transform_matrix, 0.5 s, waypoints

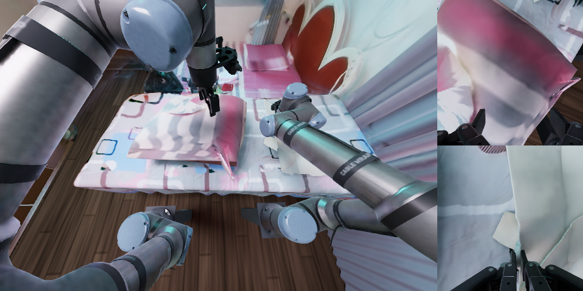R 459 -365 130, -1 -17 -98, -5 -98 17, 9. L 410 28 406, 1 -3 -100, -90 -43 0, 88. Camera 75 3 759, 44 -3 -90, -3 -100 2
right matrix: 0.999 -0.050 -0.011 0.459 -0.051 -0.983 -0.174 -0.365 -0.002 0.174 -0.985 0.130; gripper: 0.009
left matrix: 0.426 -0.905 0.008 0.410 -0.904 -0.426 -0.029 0.028 0.030 0.005 -1.000 0.406; gripper: 0.088

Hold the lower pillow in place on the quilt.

right matrix: 0.999 -0.049 -0.010 0.458 -0.050 -0.989 -0.142 -0.343 -0.003 0.142 -0.990 0.037; gripper: 0.000
left matrix: 0.424 -0.905 0.010 0.410 -0.905 -0.424 -0.029 0.028 0.030 0.003 -1.000 0.407
